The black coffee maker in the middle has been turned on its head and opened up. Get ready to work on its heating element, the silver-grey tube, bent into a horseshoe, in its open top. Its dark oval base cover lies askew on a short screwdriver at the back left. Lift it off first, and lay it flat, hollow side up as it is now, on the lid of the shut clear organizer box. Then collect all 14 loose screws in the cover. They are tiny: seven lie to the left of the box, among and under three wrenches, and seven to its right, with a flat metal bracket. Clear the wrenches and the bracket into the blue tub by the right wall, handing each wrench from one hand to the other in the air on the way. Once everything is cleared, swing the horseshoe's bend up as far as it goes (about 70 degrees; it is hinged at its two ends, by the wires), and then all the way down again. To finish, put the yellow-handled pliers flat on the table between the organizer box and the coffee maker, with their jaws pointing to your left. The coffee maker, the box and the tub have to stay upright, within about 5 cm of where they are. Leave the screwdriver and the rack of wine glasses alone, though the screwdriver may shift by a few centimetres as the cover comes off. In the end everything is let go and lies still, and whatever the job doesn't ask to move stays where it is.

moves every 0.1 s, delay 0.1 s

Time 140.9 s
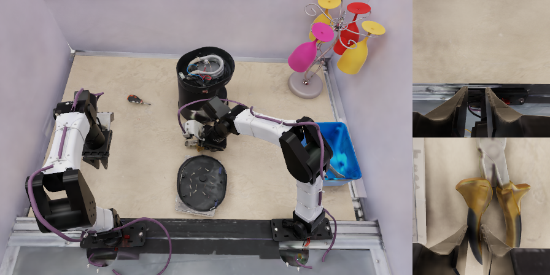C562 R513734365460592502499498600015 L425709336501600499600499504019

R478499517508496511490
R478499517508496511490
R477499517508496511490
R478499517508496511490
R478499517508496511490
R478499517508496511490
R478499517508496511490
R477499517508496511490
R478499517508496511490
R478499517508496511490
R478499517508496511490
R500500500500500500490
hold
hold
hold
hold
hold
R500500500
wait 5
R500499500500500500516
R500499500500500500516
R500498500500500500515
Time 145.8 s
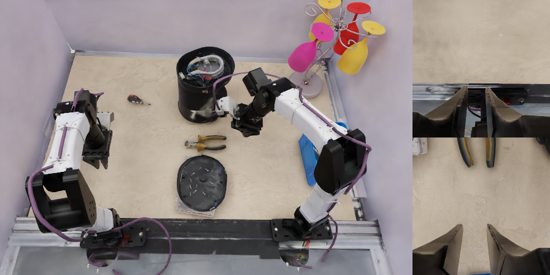C562 R540707369463593502502499600030 L425709336501600499600499504019

R500487493501496504500
R499486493501496504500
R499487494501497504500
R499491496501498503500
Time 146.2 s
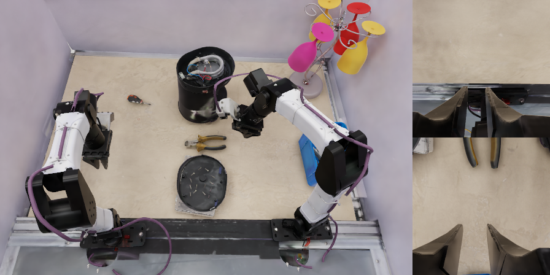C562 R539705368461592502499498600030 L425709336501600499600499504019

R500496499
hold
R501503501
R501503501
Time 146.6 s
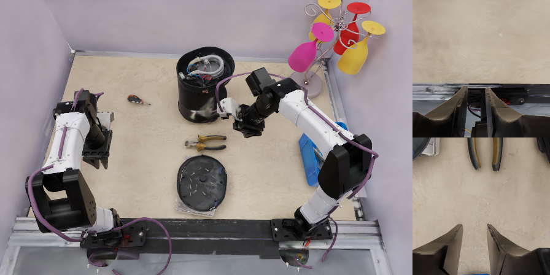C562 R539703367459591502498497600030 L425709336501600499600499504019

R501502502
R501502501
R501502501
R501502501
R501502501
R500502501
R500502501
R500502501
R500502501
R500502501
R500502501
R500502501
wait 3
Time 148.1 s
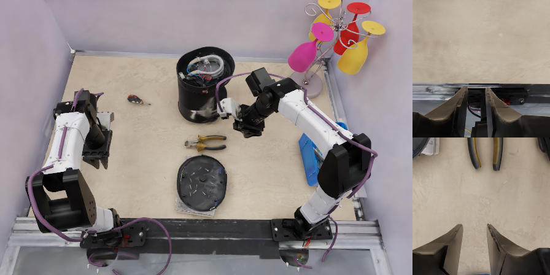C562 R539704367459591501498498600030 L425709336501600499600499504019

hold
hold
hold
hold
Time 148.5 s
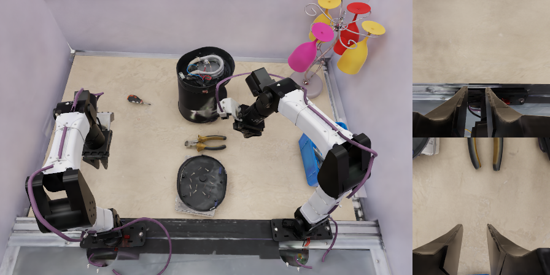C562 R539704367459591501498498600030 L425709336501600499600499504019

done
